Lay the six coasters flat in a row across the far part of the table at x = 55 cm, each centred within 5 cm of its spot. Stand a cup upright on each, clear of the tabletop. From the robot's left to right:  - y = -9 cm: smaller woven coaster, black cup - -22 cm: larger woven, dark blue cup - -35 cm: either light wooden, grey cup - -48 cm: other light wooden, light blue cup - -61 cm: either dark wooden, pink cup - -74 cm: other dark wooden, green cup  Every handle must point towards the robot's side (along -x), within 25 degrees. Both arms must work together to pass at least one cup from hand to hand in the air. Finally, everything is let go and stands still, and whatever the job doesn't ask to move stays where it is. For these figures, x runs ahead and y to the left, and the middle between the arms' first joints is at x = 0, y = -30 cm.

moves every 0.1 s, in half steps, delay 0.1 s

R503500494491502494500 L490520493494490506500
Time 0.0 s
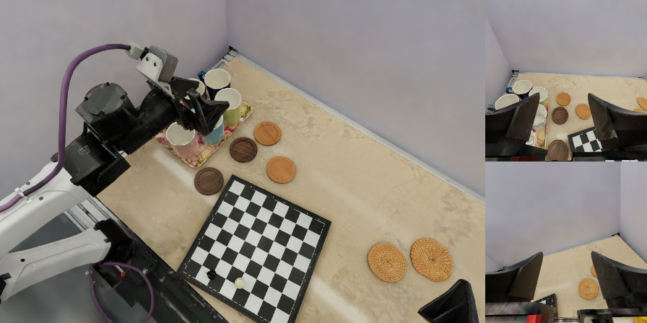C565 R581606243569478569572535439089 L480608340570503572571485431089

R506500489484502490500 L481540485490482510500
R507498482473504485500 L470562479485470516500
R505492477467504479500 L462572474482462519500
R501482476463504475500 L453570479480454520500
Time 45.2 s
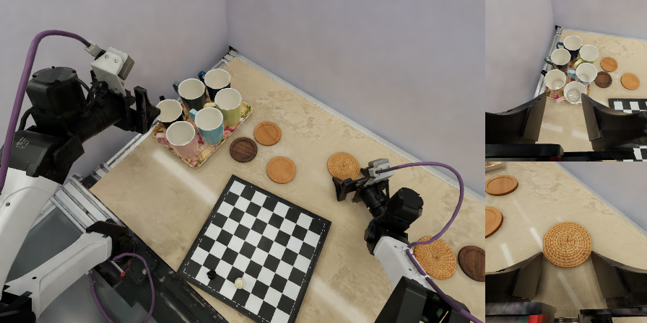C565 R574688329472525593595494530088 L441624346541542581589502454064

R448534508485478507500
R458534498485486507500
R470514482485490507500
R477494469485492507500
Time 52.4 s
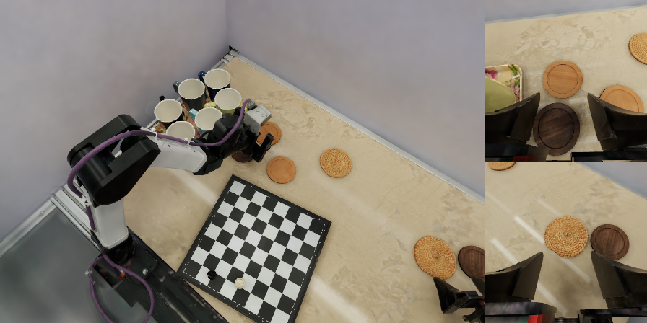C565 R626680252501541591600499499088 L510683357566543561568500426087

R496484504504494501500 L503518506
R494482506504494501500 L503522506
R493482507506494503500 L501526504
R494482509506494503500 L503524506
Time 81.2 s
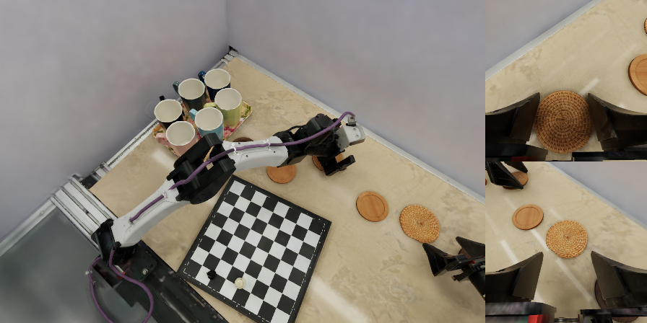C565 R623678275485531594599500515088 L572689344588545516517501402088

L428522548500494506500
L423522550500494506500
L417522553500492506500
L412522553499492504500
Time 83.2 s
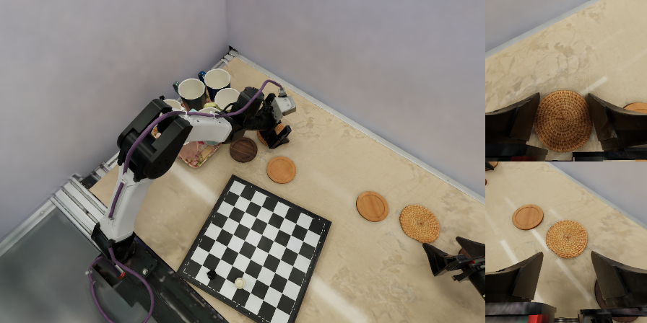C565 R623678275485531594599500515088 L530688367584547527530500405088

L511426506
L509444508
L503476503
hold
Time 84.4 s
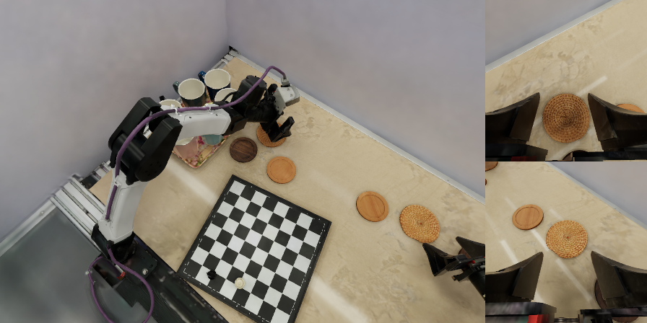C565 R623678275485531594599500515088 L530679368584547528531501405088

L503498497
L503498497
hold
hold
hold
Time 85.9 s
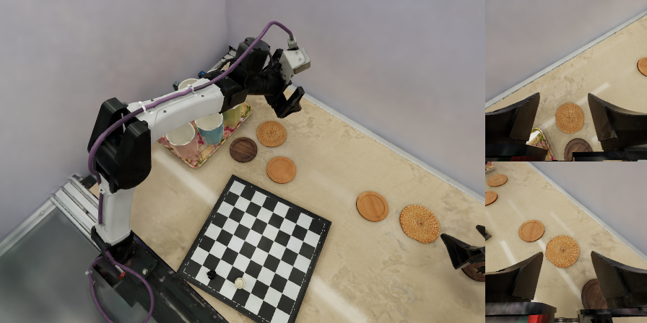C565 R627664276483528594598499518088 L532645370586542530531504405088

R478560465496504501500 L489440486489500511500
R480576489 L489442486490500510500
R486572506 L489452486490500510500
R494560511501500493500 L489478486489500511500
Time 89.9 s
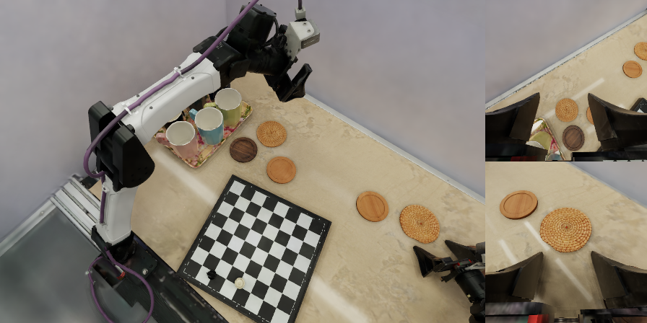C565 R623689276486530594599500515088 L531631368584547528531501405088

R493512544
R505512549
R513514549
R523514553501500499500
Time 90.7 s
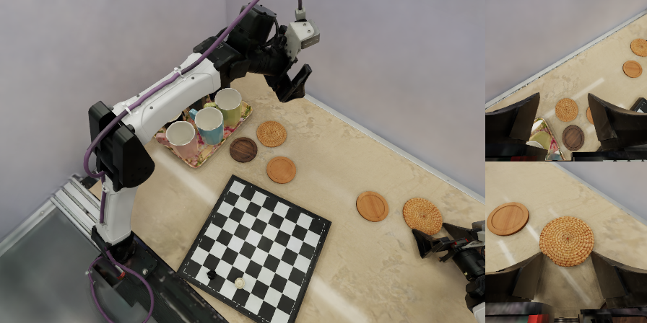C565 R627689289484530594599500517088 L531632368584547528531501405088

R508512572500496500500
R499514578500494500500
R494514584499492501500
R480514587499490501500
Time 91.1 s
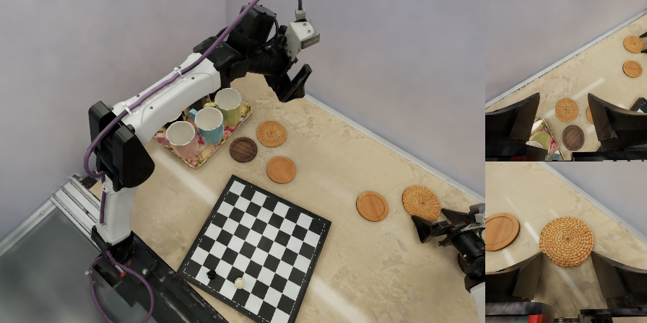C565 R628689300481530594598499521088 L531632368584547528531501405088

R469514589499488501500
R453516585499488501500
R444516583499486501500
R451518561497490503500
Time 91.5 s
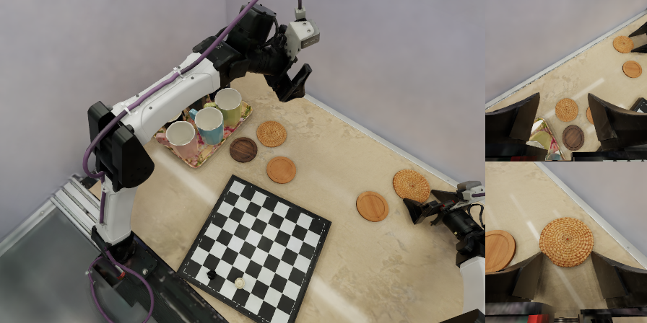C565 R622689313474530592596499528088 L531631368584547528531501405088

R448518556499490501500
R443516553499490501500
R454516544500492500500
R443514550501490501500
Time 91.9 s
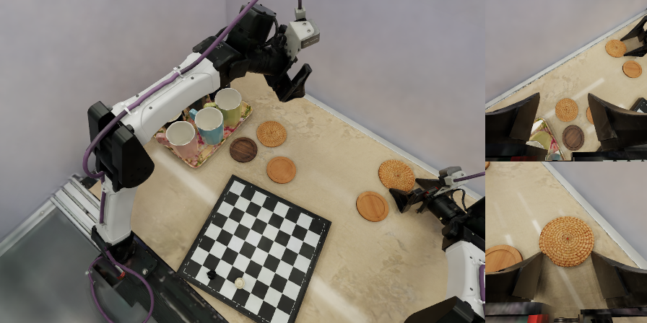C565 R614689320468531590594500534088 L531631368584547528531501405088

R431516550501488501500
R443516545501490501500
R433516543501488499500
R426516545501488499500
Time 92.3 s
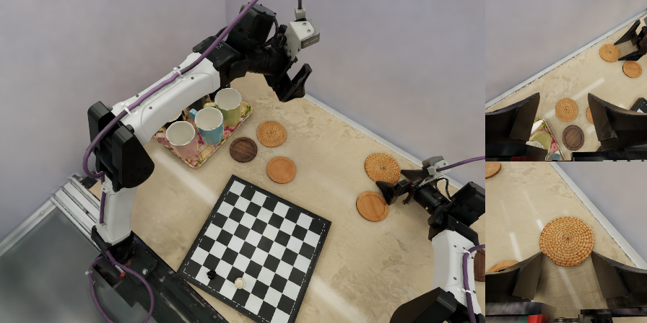C565 R605689326462530587592500540088 L531631368584547528531501405088

R438516535501490499500
R428516536501488499500
R423516536501488499500
R437516530501490499500
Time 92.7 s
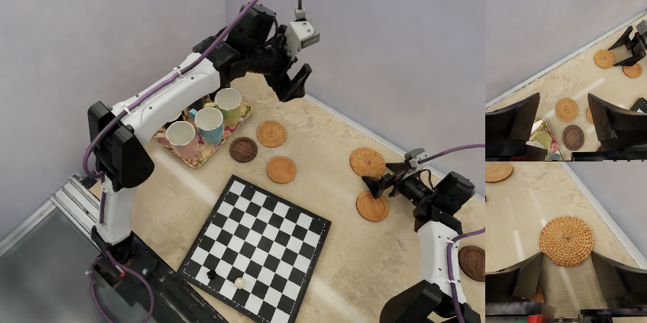C565 R595689331456531585589500546088 L531631368584547528531501405088

R427516529500488500500
R421516529501488501500
R435516523501490501500
R421516524501488501500
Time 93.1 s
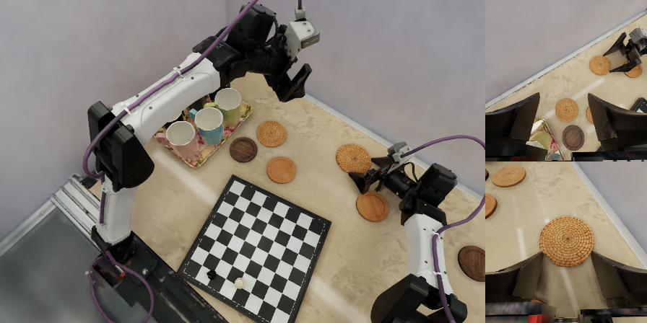C565 R585689335451530582586500552088 L531631368584547528531501405088

R414516522500486500500
R424516518500488500500
R411516517500486500500
R404516515499484501500
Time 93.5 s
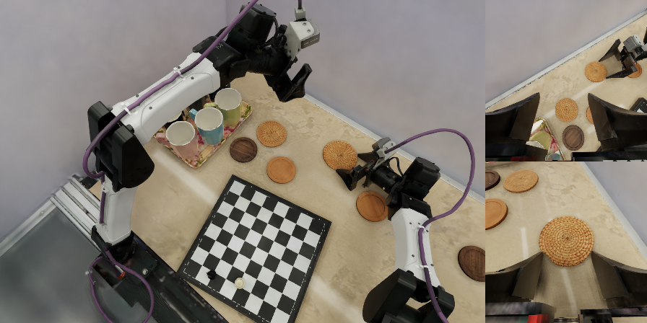C565 R575689337446529579582500557088 L531631368584547528531501405088

R417516511497488500500
R407516510497486500500
R401516507497486500500
R424516504499490499500
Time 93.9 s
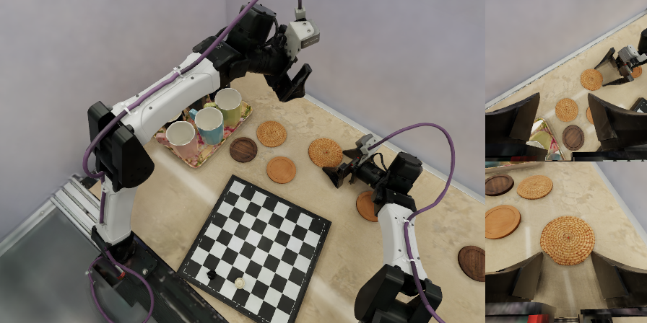C565 R564689339440529575578500562088 L531631368584547528531501405088

R432516504499490499500
R441516504497492497500
R458516500496494499500
R469516500
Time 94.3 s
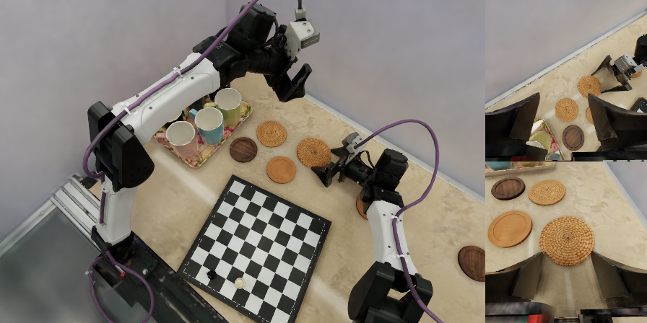C565 R556689340437529572575500566088 L531631368584547528531501405088

R486498489
R497480480
R505464469
R515446464
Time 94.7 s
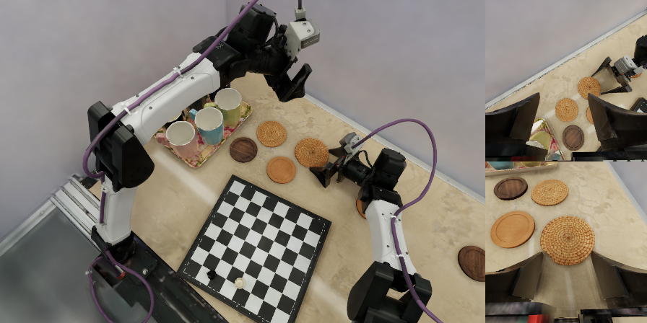C565 R556689338437530571575501566088 L531631368584547528531501405088

R517448474
R514450489508500497500
R511454497513498496500
R504458501513498496500
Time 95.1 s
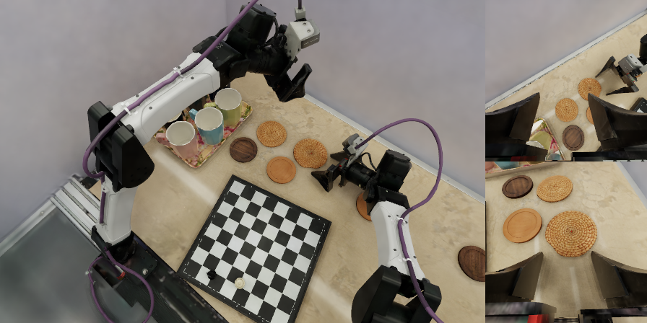C565 R557688334437534570575506565088 L531631368584547528531501405088

R507454507516498496500
R506452508516498496500
R506454508516498496500
R503460508516498496500
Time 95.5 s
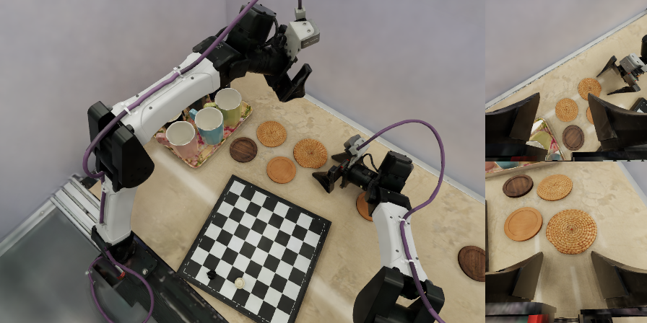C565 R557685334437533570575504565088 L531631368584547528531501405088

R501474507511496497500
R500494503
R499506501
R499510501
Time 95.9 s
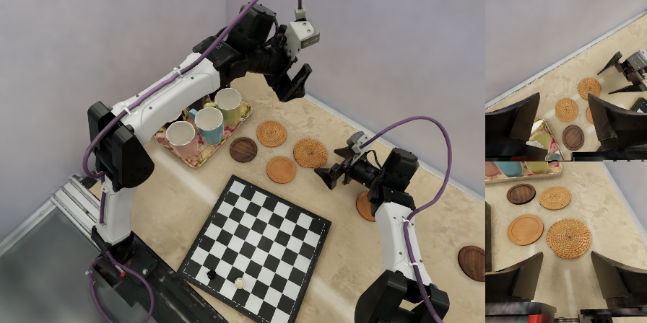C565 R557681335436530571574499567088 L531631368584547528531501405088

R499510501
R501510501
R501512501
R501512501
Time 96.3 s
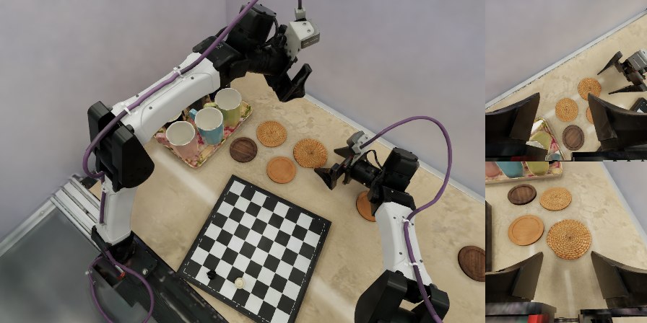C565 R557680335436529571574498567088 L531631368584547528531501405088

R499516499
R499522496494502503500
R499524496494502503500
R500524494493502501500
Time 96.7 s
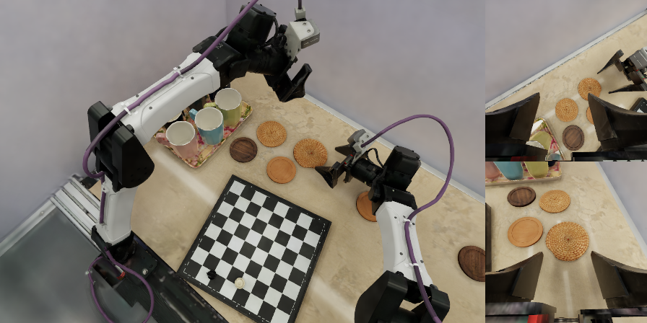C565 R557679336436529572574497567088 L531631368584547528531501405088

R500524494494502503500
R499522496494502503500
R499516496
R500510497
R501504499
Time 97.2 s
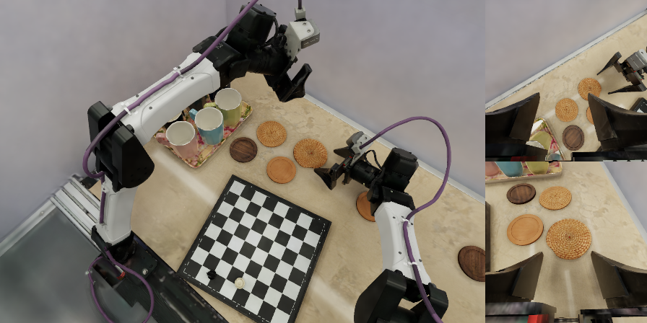C565 R557682335436530571574500567088 L531631368584547528531501405088

hold
hold
R501496501
R501496501
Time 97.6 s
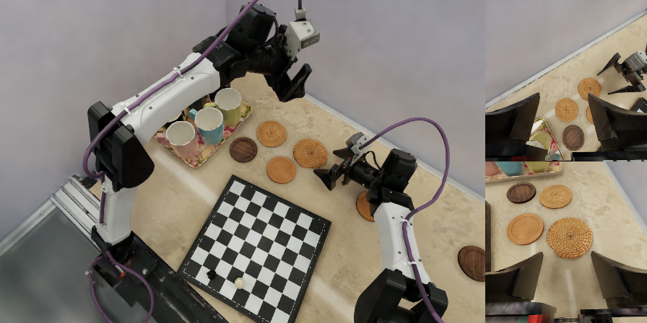C565 R557682335436530571574500567088 L531631368584547528531501405088

R501466501
R501434501
R482396502500508497500
R462358502501516496500
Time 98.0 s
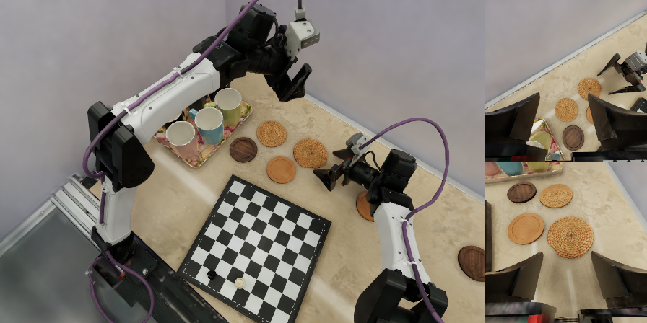C565 R557682334436531570575503566088 L531631368584547528531501405088

R469362503504516493500
R432350506507524493500
R407360510508532491500
R394398503503540494500
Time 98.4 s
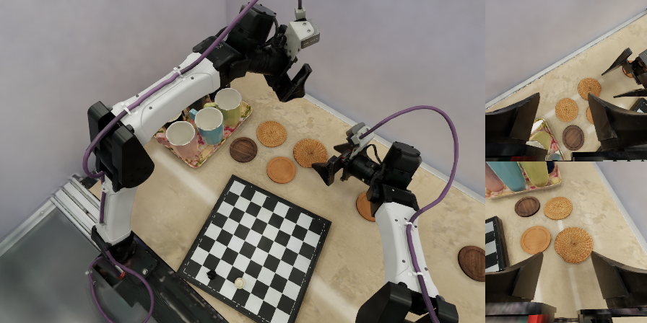C565 R550669333444534575581504559088 L531631368584547528531501405088

R394410511504542493500
R410414518510542493500
R456424519513536493500
R462436516511536494500
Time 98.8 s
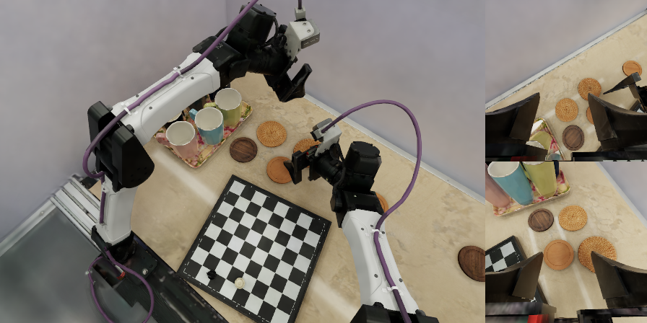C565 R530666332455539580588505547088 L531631368584547528531501405088

R458440515511538494500
R436444511511540494500
R439436511514530494500
R437436513516530496500
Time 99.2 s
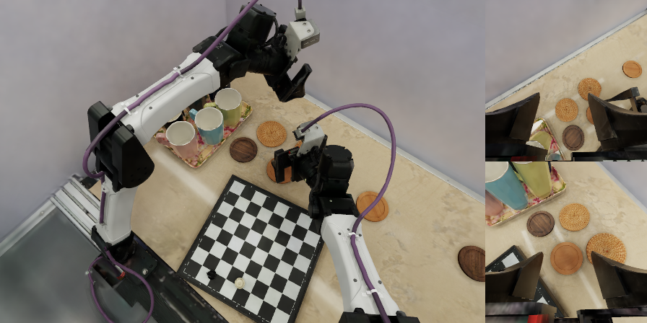C565 R521669332467544584594504534088 L531631368584547528531501405088

R448442516516534496500
R444452515514540497500
R456450513514532497500
R449462515514532497500
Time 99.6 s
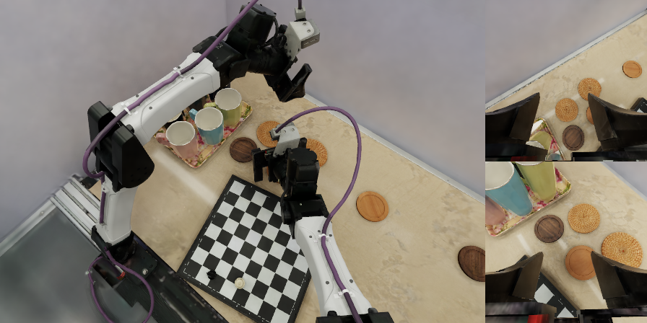C565 R511669333478544587597502523088 L531631368584547528531501405088

R454480519513534498500
R452498523510540498500
R461500520508532500500
R462520524507530499500
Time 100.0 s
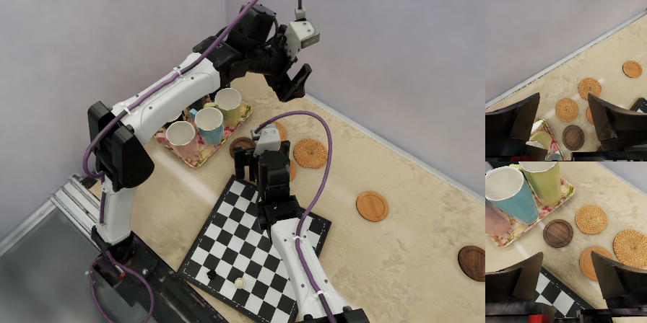C565 R502672333489544589599500512088 L531631368584547528531501405088

R468524530507532499500
R471522539510534498500
R472510534511526500500
R479508527511520500500
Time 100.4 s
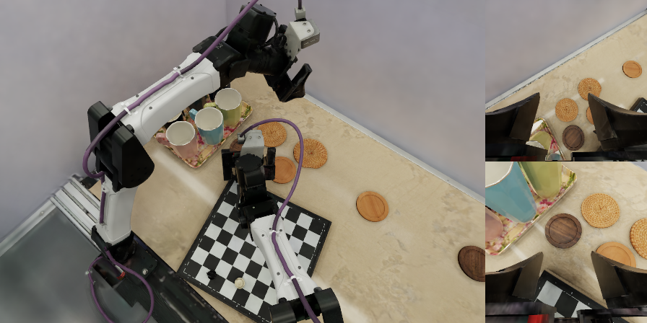C565 R496682335499547589600499501088 L531631368584547528531501405088

R490500527513516501500
R498492534516514501500
R496490533514512500500
R495488528514510500500
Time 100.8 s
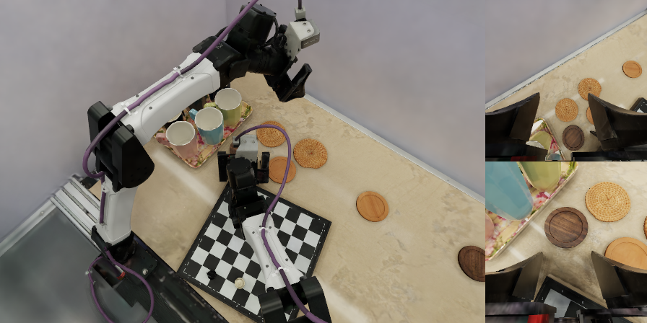C565 R496688336503547588600499497088 L531631368584547528531501405088

R495482528514508500500
R493480527514506500500
R493484524511506500500
R493490521510504498500
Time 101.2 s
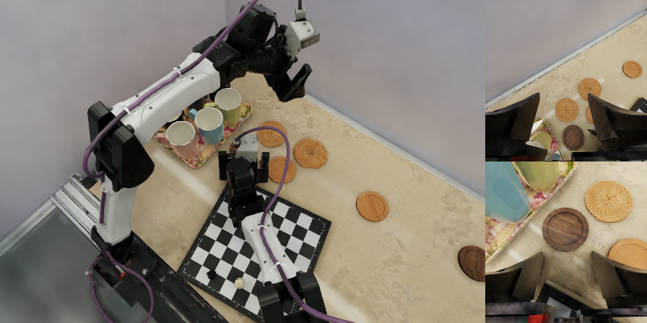C565 R496689338504545589600500496088 L531631368584547528531501405088

R495498520507504499500
R496498516507504499500
R496498513506504497500
R496498507
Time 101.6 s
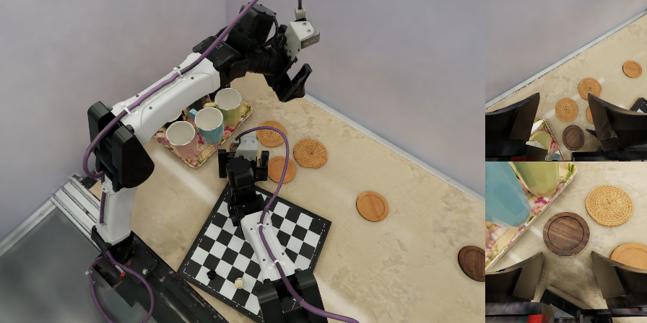C565 R495689340504543590600500495088 L531631368584547528531501405088

R497498506
R497500506
R497498506
R496498504
R496498501
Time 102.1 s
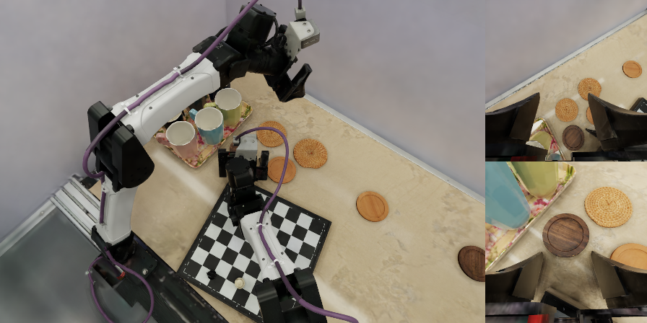C565 R496689340506542591600500494088 L531631368584547528531501405088

R496498501
hold
hold
hold
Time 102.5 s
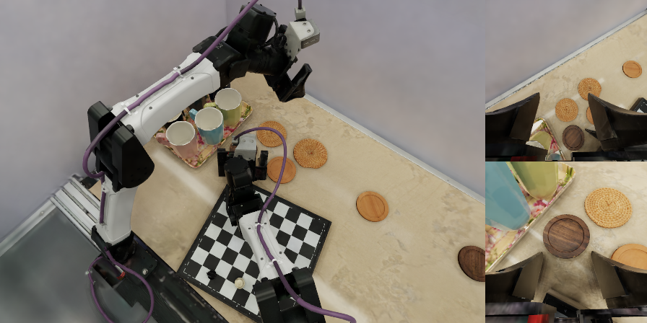C565 R495689341507541591600499493088 L531631368584547528531501405088

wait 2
R501506501
R501514504
R502520513
R502524521
R505526527
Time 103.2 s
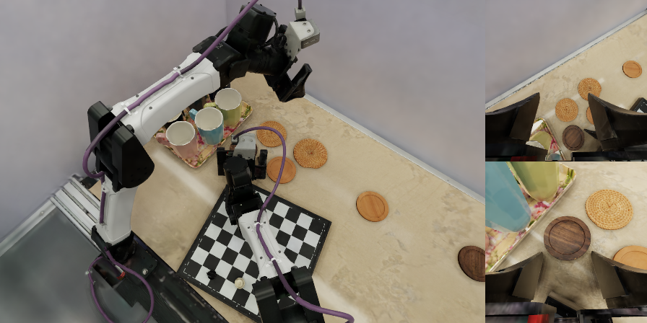C565 R495689343507539592600500493088 L531631368584547528531501405088

R507530527
R510530524493500499500
R513530524492500500500
R516520513489498500500
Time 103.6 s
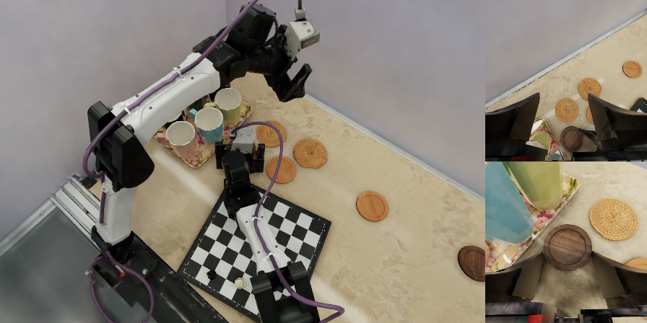C565 R493689349507537593600500493088 L531631368584547528531501405088

R517510503489498500500
R517512494489498500500
R517512494492498500500
R517512494492500500480
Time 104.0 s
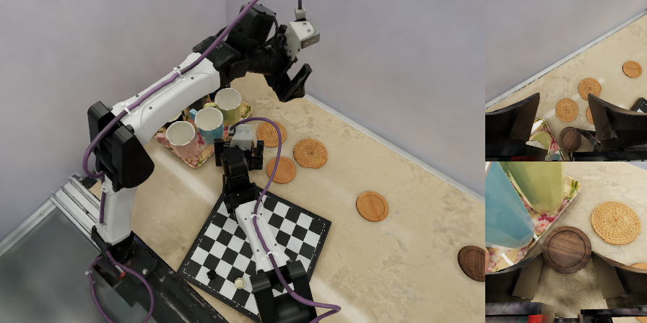C565 R493689349507538592600499493088 L531631368584547528531501405088

R517512494492500500480
R517512494492500500481
R518512496493498501481
R514512494493498501481
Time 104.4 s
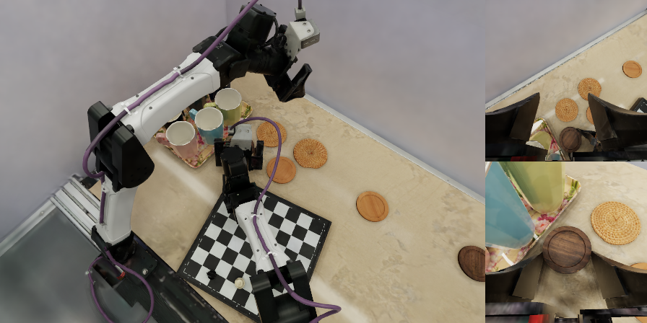C565 R493689349507538592600499493087 L531631368584547528531501405088

R514478486493500501490
R512444479493500499490
R534410466493504499490
R549376458497508500490
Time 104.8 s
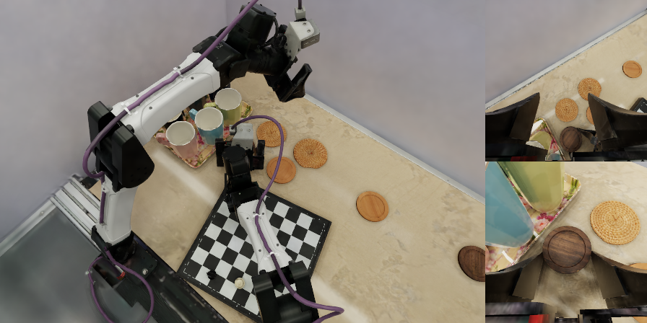C565 R494688347506543590600498494087 L531631368584547528531501405088

R566368458503512503490
R576364468513516504490
R579372471517516505490
R554398482520514505490
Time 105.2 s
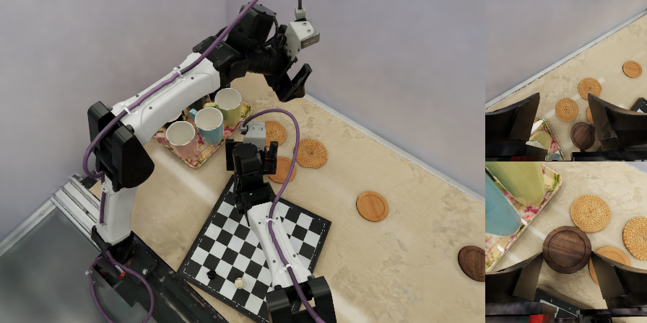C565 R505679339511549587599496489087 L531631368584547528531501405088

R554412480518514504490
R559418480520516505490
R570414471521518504490
R556402485527516504490
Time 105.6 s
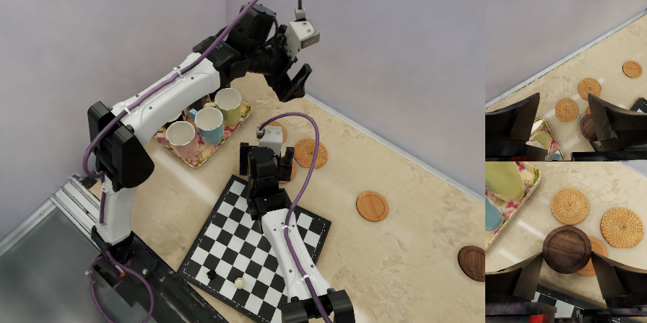C565 R514680332516553583599494485087 L531631368584547528531501405088

R565392491531518505490
R571392491533520504490
R582402479530522504490
R559408488528518502490
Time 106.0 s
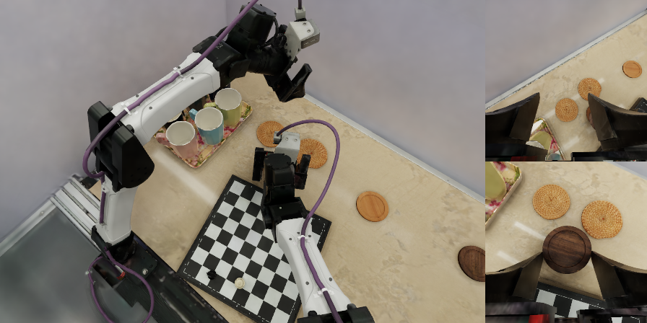C565 R524676327521553582598495479087 L531631368584547528531501405088

R564410489531518502490
R569412486530518501490
R579418474528520502490
R561416487528516500490
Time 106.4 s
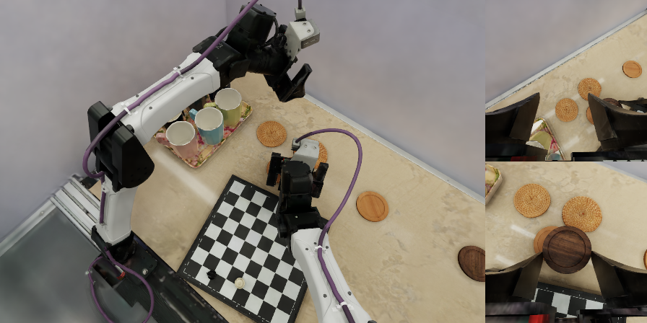C565 R534676321526553581596495472087 L531631368584547528531501405088

R565412488530518501490
R566414486531518500490
R576422474528518500490
R561422484528516500490
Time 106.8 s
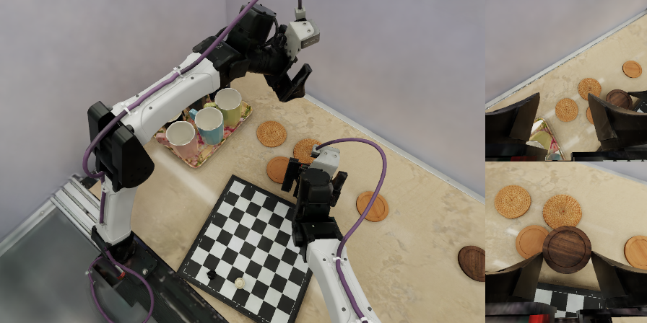C565 R544674316532552579594495466087 L531631368584547528531501405088

R566426486528516500490
R566434486528516497490
R575444475527516498490
R555444484525512497490
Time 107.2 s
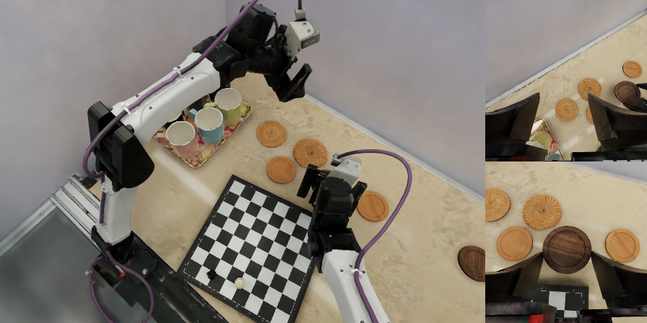C565 R555675310538552577591495458087 L531631368584547528531501405088

R561440487528512497490
R562438488528512497490
R572442481528514497490
R554440491527510495490
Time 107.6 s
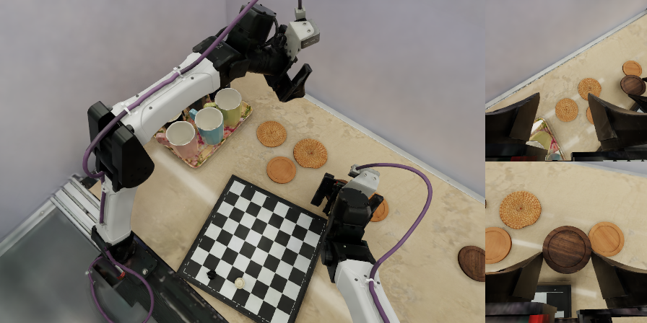C565 R565677304543552574588496452087 L531631368584547528531501405088

R561442489528510494490
R562444488527510493490
R570448479527510493490
R555442489525508491490
